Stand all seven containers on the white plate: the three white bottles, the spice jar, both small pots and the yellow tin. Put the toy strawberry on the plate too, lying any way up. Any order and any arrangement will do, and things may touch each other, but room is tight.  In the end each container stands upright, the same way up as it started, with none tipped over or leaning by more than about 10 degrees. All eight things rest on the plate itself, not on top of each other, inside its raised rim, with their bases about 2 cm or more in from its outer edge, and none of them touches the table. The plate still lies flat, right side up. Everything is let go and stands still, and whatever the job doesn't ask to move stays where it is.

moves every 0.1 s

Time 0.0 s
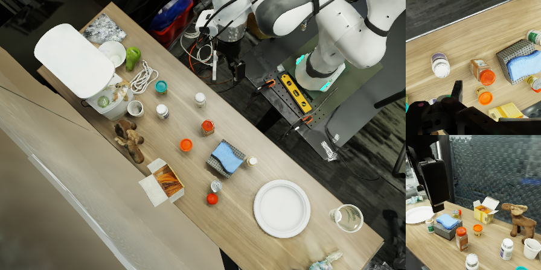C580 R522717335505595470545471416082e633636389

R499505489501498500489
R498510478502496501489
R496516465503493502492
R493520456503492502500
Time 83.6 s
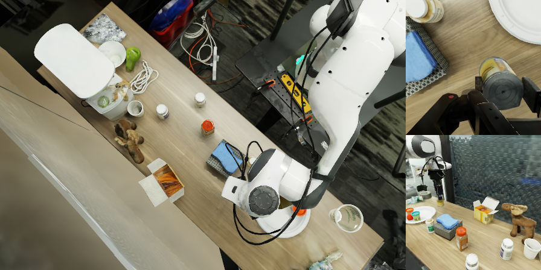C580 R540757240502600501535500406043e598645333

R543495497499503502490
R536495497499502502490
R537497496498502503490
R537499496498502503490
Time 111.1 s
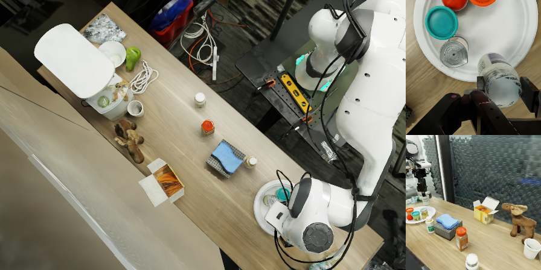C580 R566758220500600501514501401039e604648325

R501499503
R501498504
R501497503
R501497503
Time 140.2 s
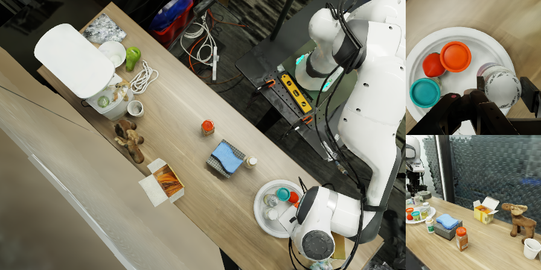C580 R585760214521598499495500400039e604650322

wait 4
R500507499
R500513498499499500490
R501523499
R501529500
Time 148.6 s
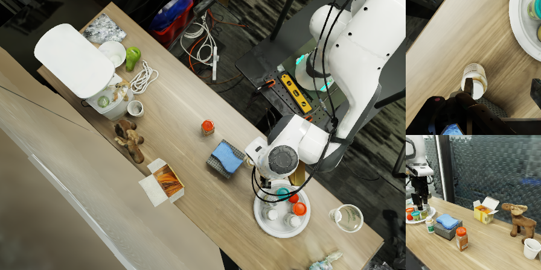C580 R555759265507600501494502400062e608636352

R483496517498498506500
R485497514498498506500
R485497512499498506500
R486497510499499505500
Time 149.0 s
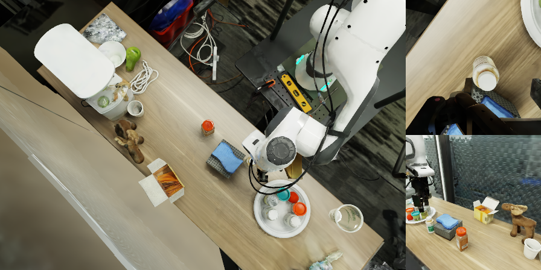C580 R552758270505600501495501400062e608635355

R488497506499499505500
R489499504499499505500
R489502504499499505500
R489504504499499505500
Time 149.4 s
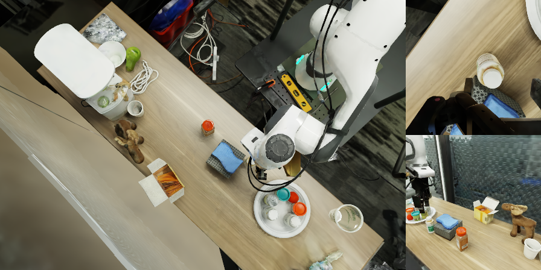C580 R551759272504600501495502400062e609635356

R489503503499499505500
R490501502499499505500
R490499500499499505500
R491498499499499505500
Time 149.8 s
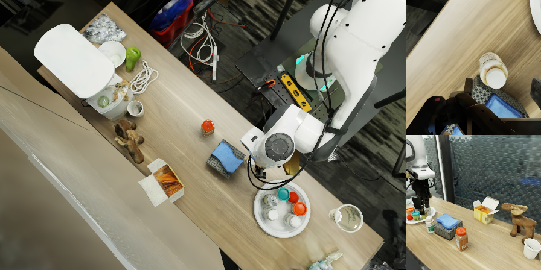C580 R551760272504600501495502400062e608635356

R491498499499499504500
R491498499499499504500
R493498499499499503500
R496499500
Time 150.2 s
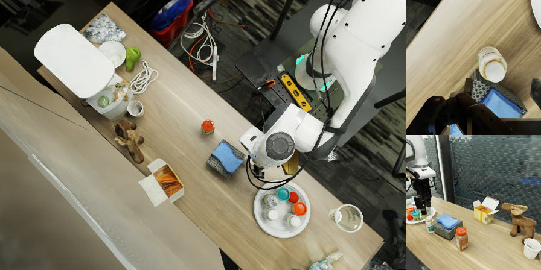C580 R549760272501600501496501400062e608635356

hold
hold
R502499499
R502499499
hold
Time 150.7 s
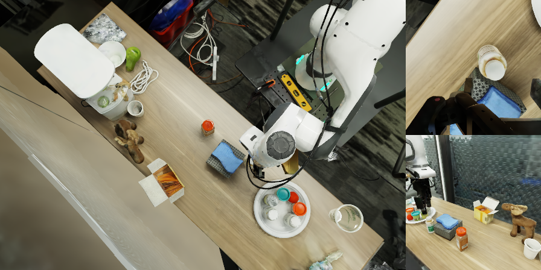C580 R549760272500600500496500400062e609635356

hold
hold
hold
hold
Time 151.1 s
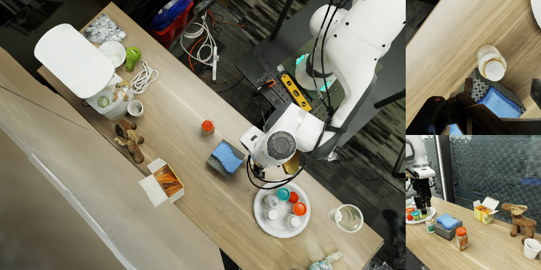C580 R549760272500600500496500400062e609635356

R500506500500501500489
R500511500500501500489
R500518500500500500491
R499522499
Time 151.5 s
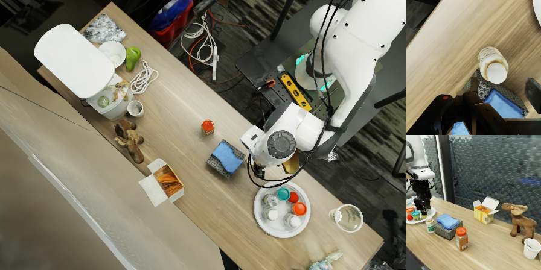C580 R549762273500600500496500400051e608635356

R498524498
R497521497
R497518496
R497516496
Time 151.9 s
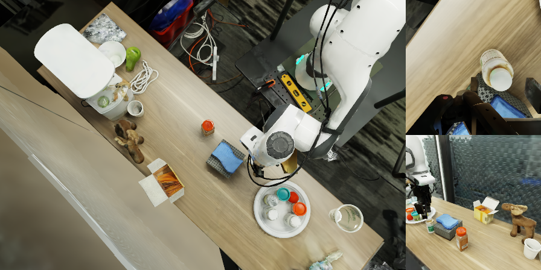C580 R550766273500600500496500400051e607635353

R497515496
R498515496
R498515496
R498515496
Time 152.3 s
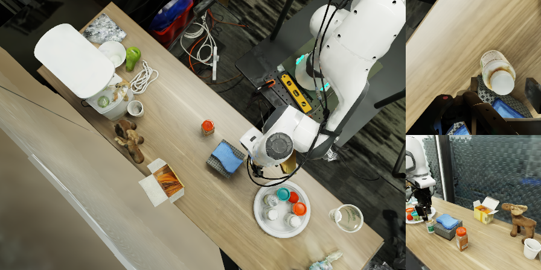C580 R549769273500600500496500400051e606636352

R498512496
R498509496
R498507496
R498506496
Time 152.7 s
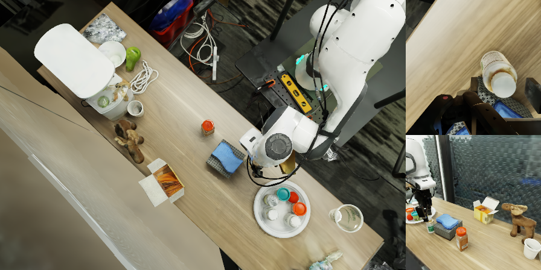C580 R549770273499600500496500400051e606636351

R498505496
R498504496
R498502496
R499500496
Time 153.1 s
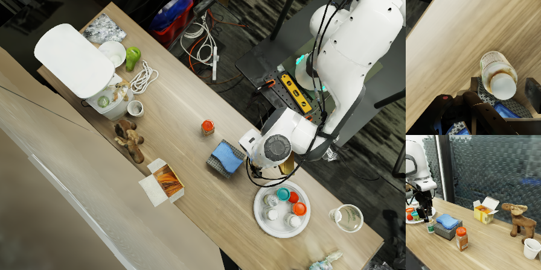C580 R549772273500600501495501400051e605637350

R499499497
hold
hold
hold
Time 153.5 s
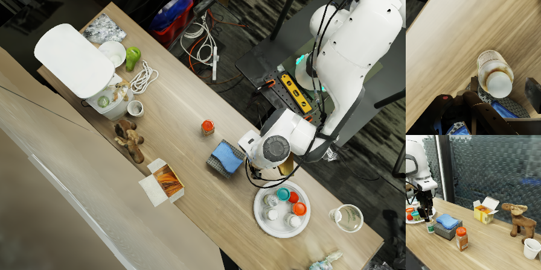C580 R549772272500600500496500400051e605637349

R501499502
R501499502
R501500502
R501500502
R501499502
R501500502
R501500502
R501499502
R501500502
R501499502
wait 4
R500499500500500500460
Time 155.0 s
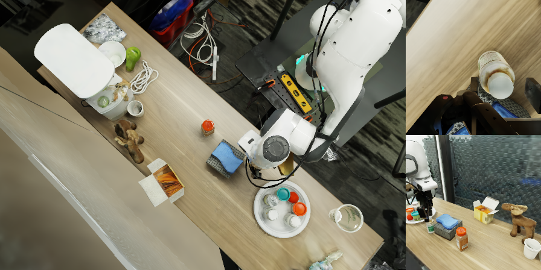C580 R549772272500600500496500400050e605637349

R500499500500500500460
R500499500500500500460
R500499500500500500461
R501499500500500500470
